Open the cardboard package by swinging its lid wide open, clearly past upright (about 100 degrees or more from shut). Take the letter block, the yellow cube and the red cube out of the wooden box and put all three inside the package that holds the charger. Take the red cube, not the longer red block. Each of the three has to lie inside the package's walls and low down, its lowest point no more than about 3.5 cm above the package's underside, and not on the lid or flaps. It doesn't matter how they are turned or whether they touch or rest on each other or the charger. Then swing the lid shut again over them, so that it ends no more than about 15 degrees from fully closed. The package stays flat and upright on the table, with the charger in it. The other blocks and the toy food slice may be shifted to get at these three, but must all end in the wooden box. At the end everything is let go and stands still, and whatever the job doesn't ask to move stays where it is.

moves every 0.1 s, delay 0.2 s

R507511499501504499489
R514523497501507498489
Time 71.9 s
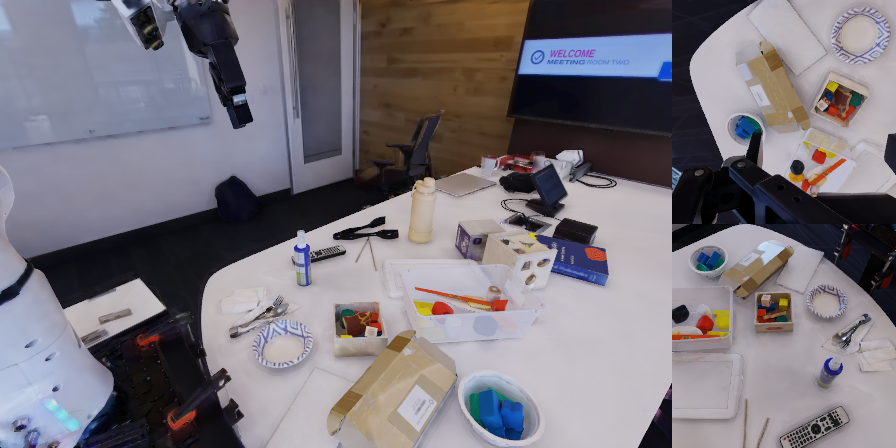C527 R464527381525596485462524589087e358463311

R527544495503514495469
R539561491503520493477
R547574488503524492460
R550581487503526491463
R551583488503527491460
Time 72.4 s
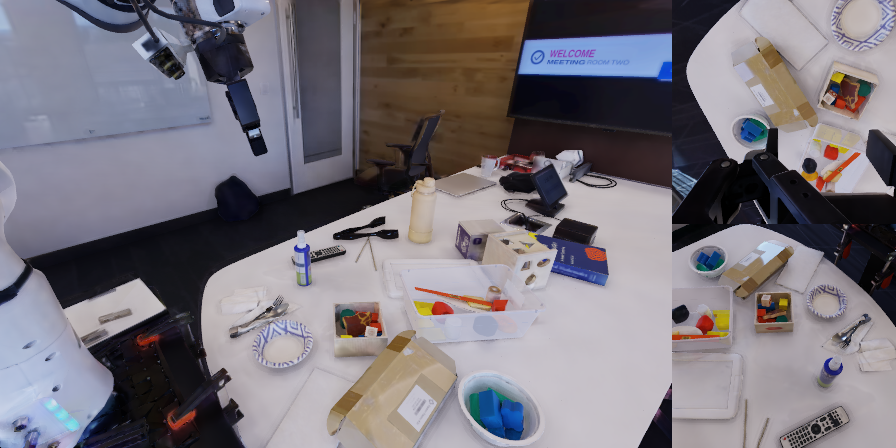C527 R473542380528595485479521595057e363461317

R551584489503527491460
R550584490503527491461
R549586493504527492469
R547588495505527492479
R547589498506527493488
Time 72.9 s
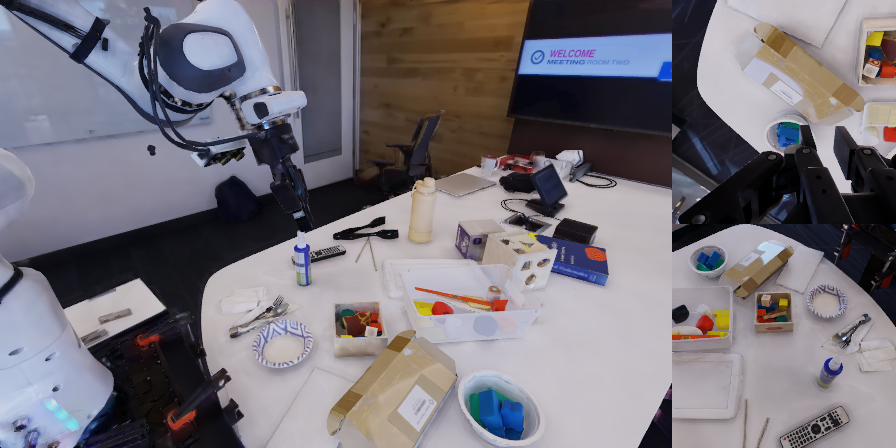C527 R490572374534591478514518597012e383455331

R550589501508527493500
R553591503509527492500
R554591504509527492500
R553591503508526493500
R547578501505522494500
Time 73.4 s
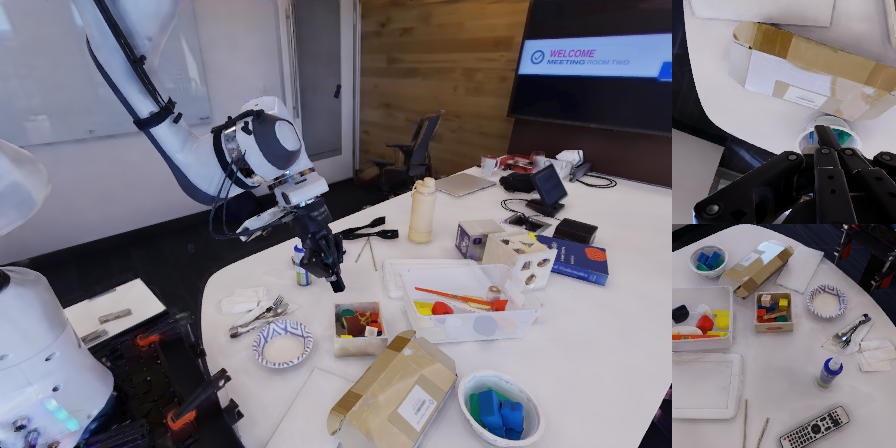C527 R504603371536589473547508588000e419460338

R541563501503518494500
R530539503501511495500
R522519504500506496500
R516505502499503496500
R513498500498501496500
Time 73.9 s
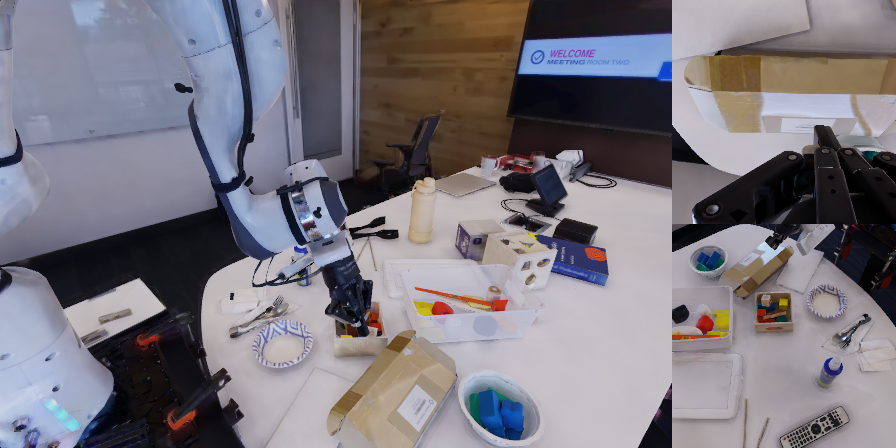C527 R514626371533590471564501576000e444473340

R510497499498501496500
R509497498498501497500
R507498499
R505499499
R502501499
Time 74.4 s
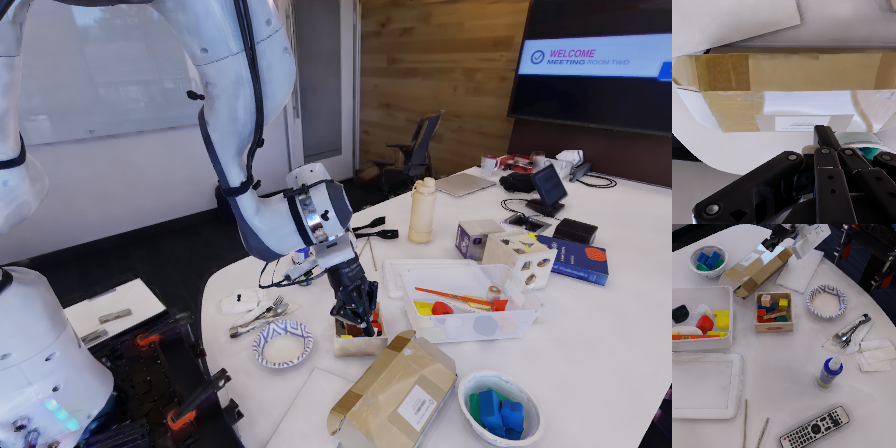C527 R517625371535589470566500576000e446475341

hold
R499502500
hold
hold
hold
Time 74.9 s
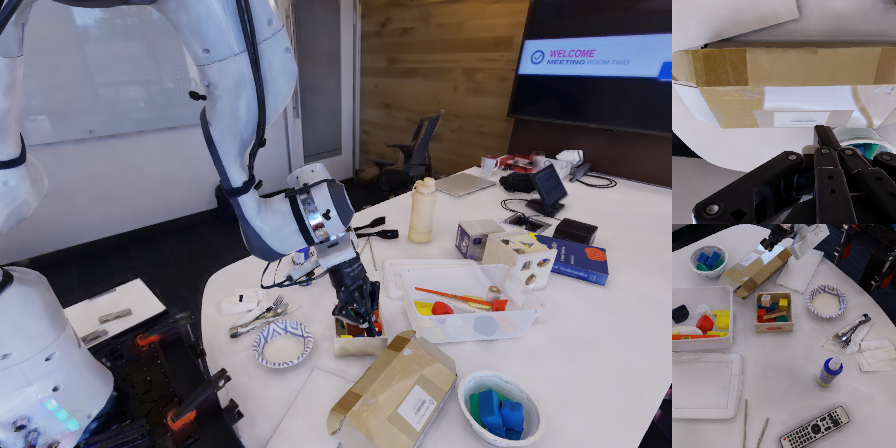C527 R517626371535588469566500575000e446475341

hold
R498511502
R496522503
R492543505
R489560507
R488571509
R489577510
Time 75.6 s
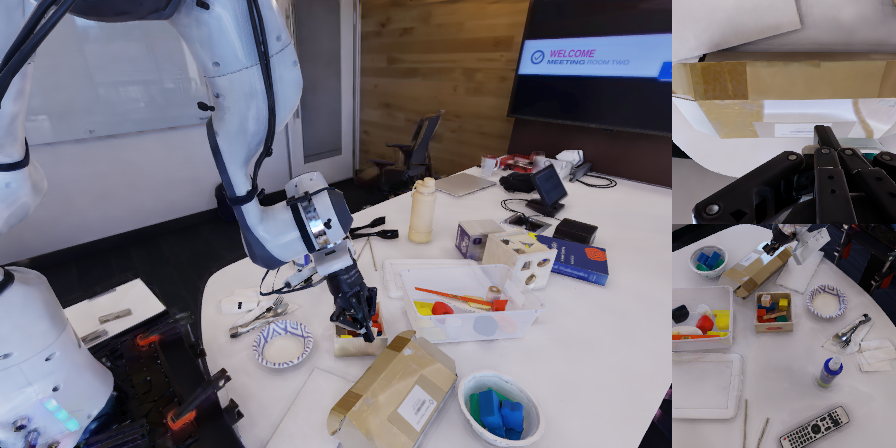C527 R515634372536588469565500576000e450481344

R496567506
R503555502
R511538495
R517526491
R514514493
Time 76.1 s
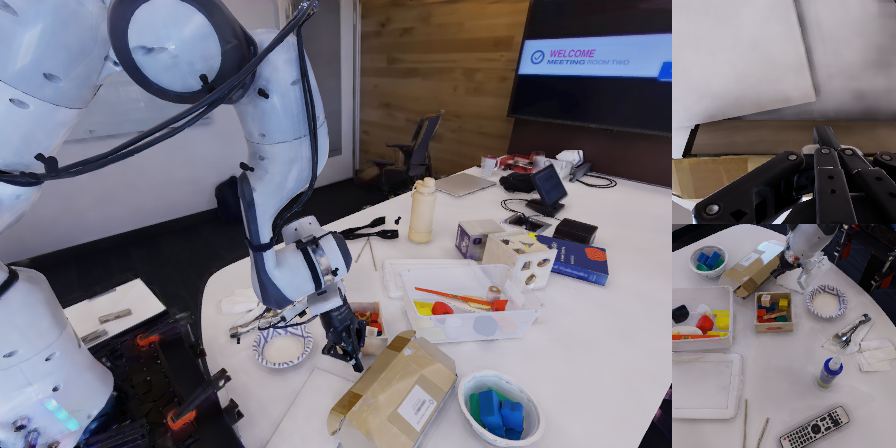C527 R512657372535588468566501576000e460495349

R508507498
R502503502
R500501503
R499501503
R499501503
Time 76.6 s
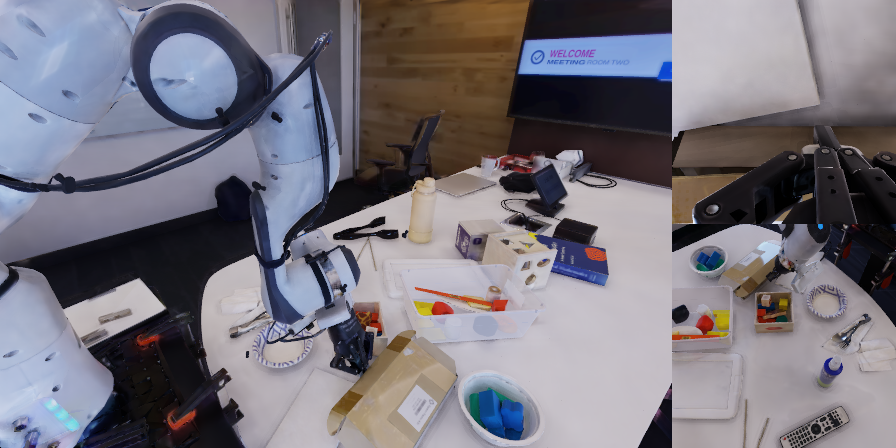C527 R515660370536587467566501575000e463500349

R499501502
hold
hold
hold
hold
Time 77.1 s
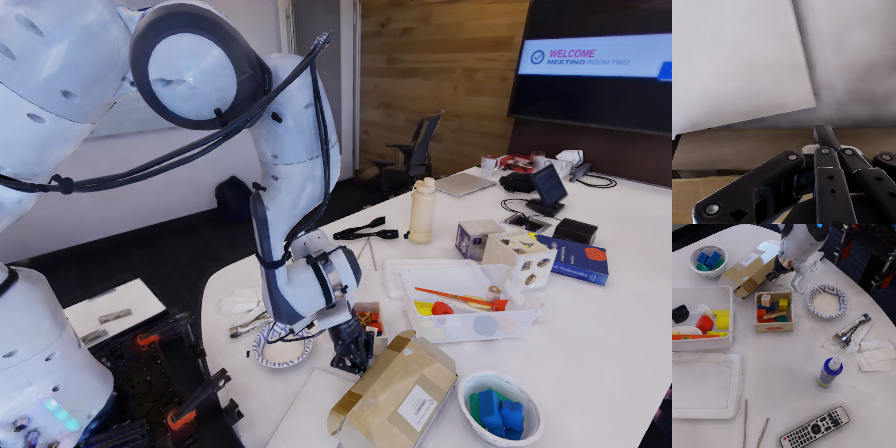C527 R516660370535588469566500575000e463500349

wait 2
R499494500
R499488500
R500480498
R501473496
R501465493
R500460490
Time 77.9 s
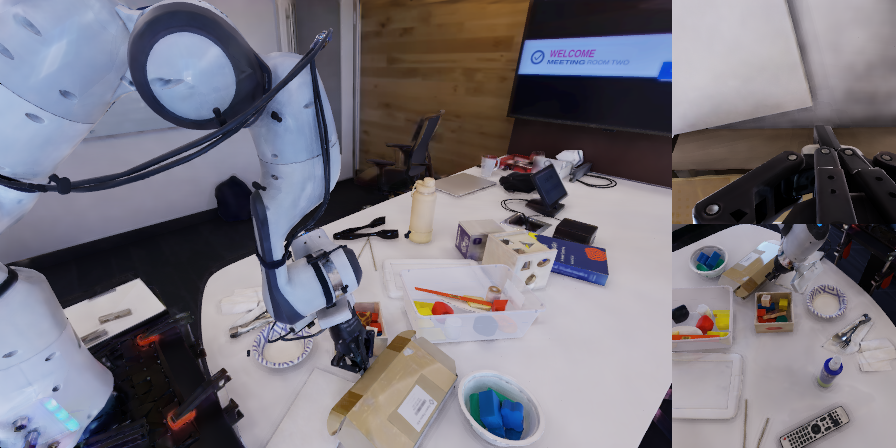C527 R517659371536588470566499575000e462499348

R500458487
R500457486
R500458484
R501459484
R502460482
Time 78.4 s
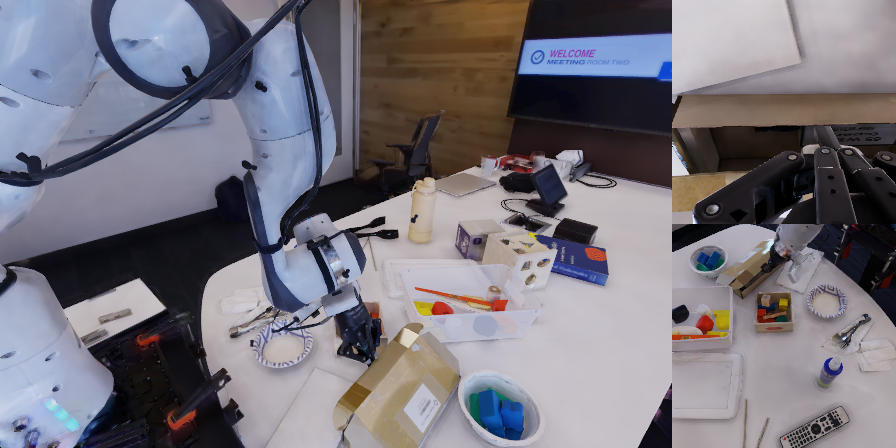C527 R520648370537588471565498576000e459491345

R503461482
R506462479
R508462477
R513463474
R517464471
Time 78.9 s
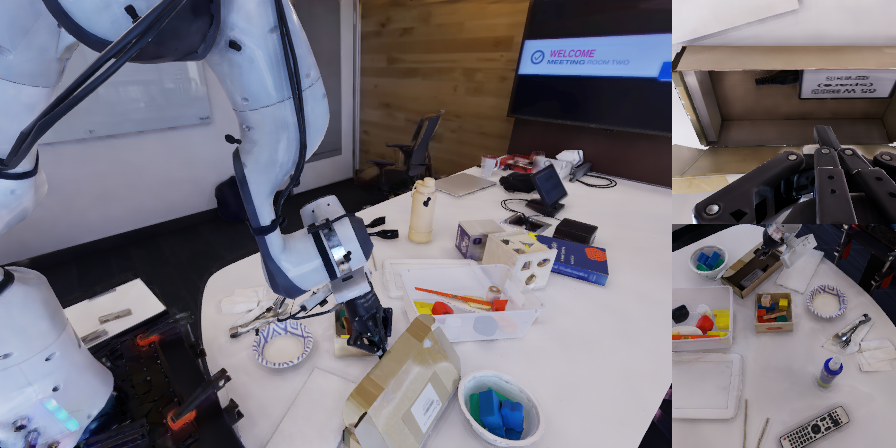C527 R526637365537588470565498576000e455484341

R523468466500501504500
R530472463502500505500
R537481460506500510500
R543490459510500514500
R544500461513500517500
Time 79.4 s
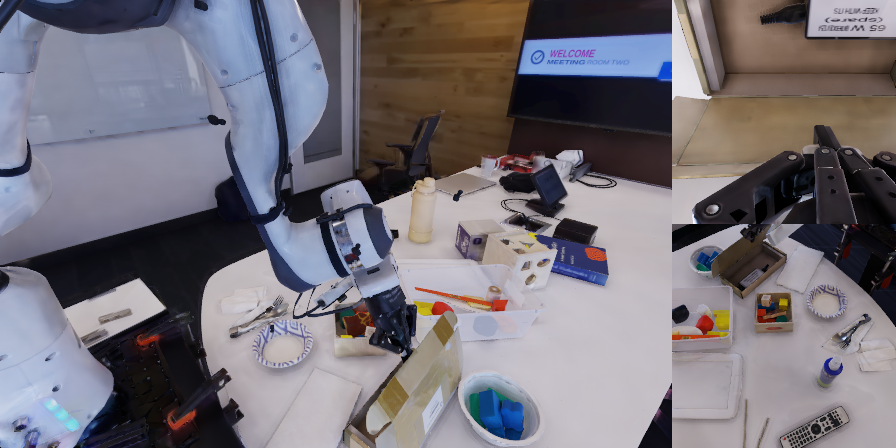C527 R536627353533590472565499576000e453481332

R545510465516499518500
R536516475514499515500
R528518483510499512500
R508513501507499511500
R492506516505500510500
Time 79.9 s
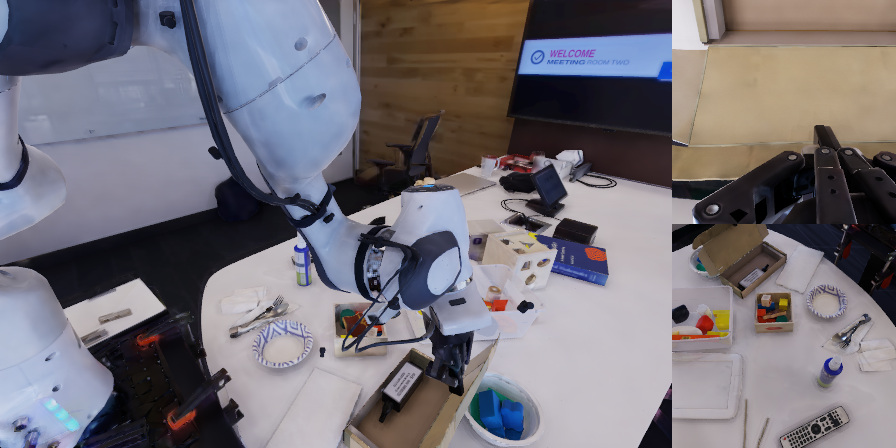C527 R551627337518598487566498575000e456486318

R470495534506500512500
R453486545507500513500
R447482544507499514500
R444481536505499513500
R455484518502499510500
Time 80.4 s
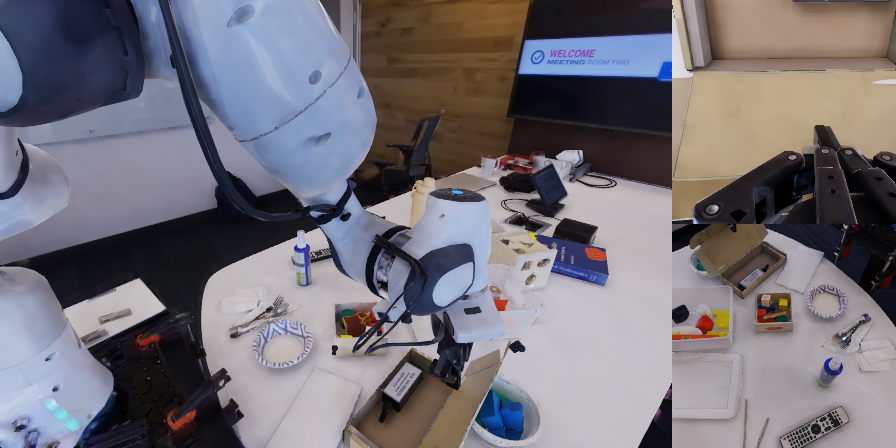C527 R547627349509600498566496575000e457489314

R466488506500500507500
R474492498499500506500
R479494497499500505500
R481495498499500505500
R482495499499499505500
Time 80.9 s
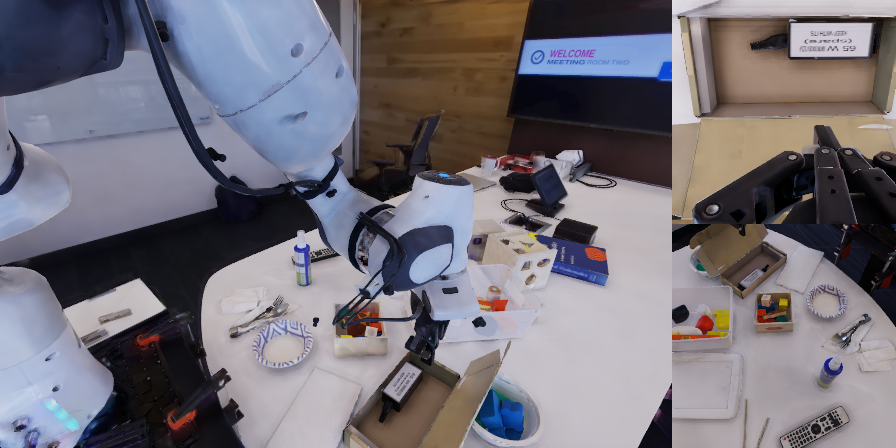C527 R540625354504600501566496575000e455485315

R485494499499499504500
R490494499
R495496499
R498499499
hold
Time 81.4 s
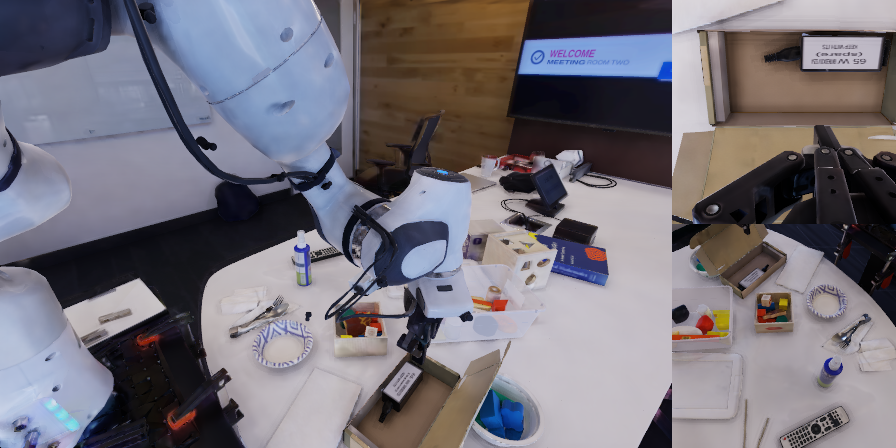C527 R535623354500600500565500576000e453483315

R502502500
R502502500
R503502500
R503502500
R503502501
R503502501
R503502501
R503502501
R503502501
R503502501
R503502501
R503501501
R502501500
hold
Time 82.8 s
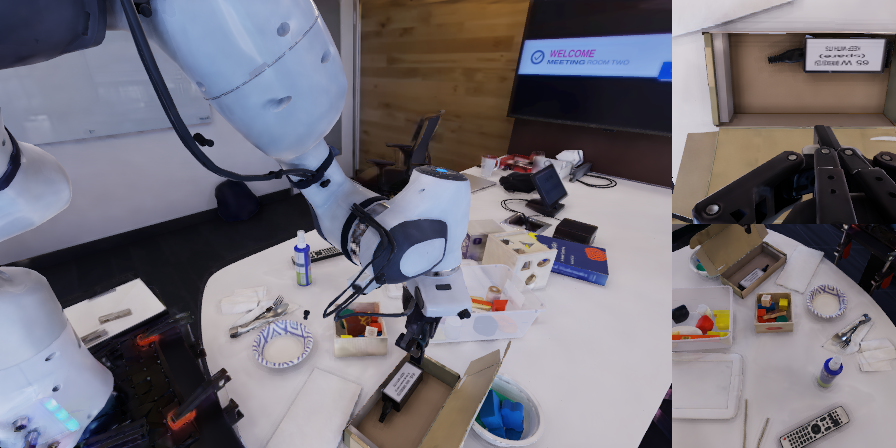C527 R535623354500600500565500576000e453483315

hold
hold
hold
R496503512499506500514
R492505524499511500500
R485511547500520500511
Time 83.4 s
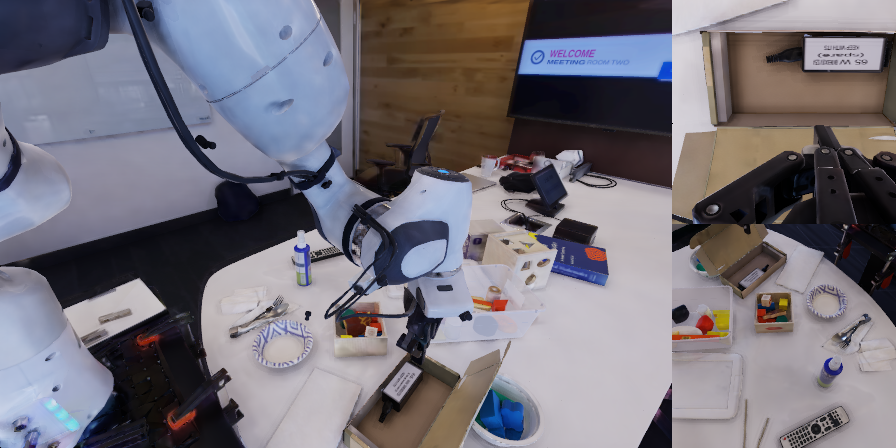C527 R535623354500600500566500575002e454483317

R480514565500527500500
R476519577500533499509
R474523581500536499509
R474527580500538499517
R476530577500539499509
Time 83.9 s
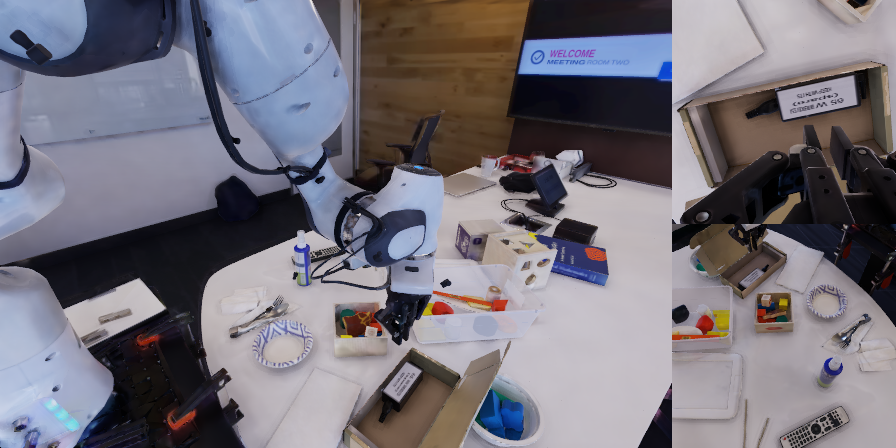C527 R528629376499600500585501552023e456485329

R481533569500537498517
R485535562500535498509
R491534544500526498508
R497533530500518499500
R502532515501511499500
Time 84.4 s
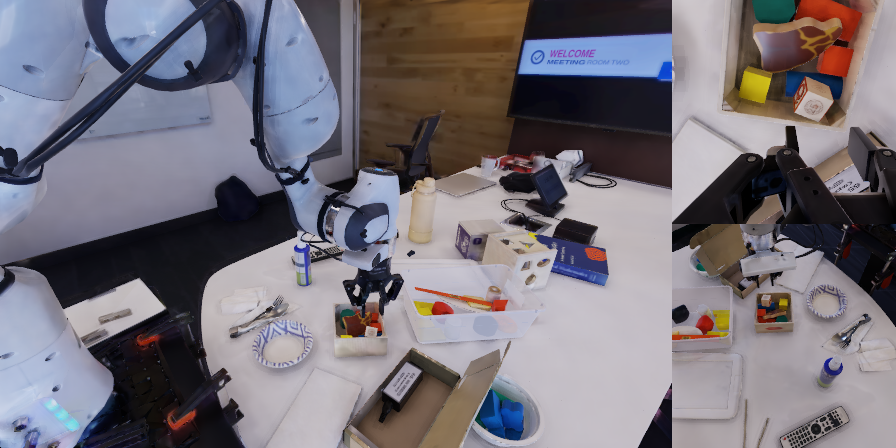C527 R518641404499600499599501512042e459492348

R505531507501508499500
R506522504502506499500
R505514504502504499500
R503506505501503499500
R502501505501503498500
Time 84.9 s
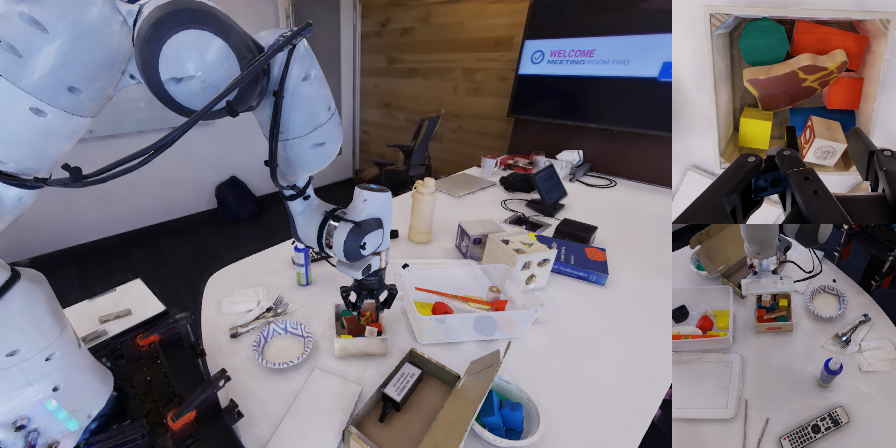C527 R518650405499600499600501506042e461498353

R501500504501503498500
R501500504501503499500
R500500502
hold
hold
